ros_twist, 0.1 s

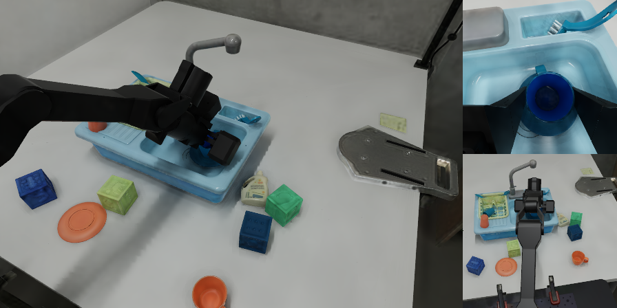R 633 -112 81, 61 -9 -79, -17 -98 -2, 55. Camera 204 -360 569, 62 28 -73, 43 -90 2

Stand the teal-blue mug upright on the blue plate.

twist: {linear: {x: -0.003, y: 0.002, z: -0.021}, angular: {x: -0.02, y: 0.04, z: 0.00}}
gripper: {position: 0.081}
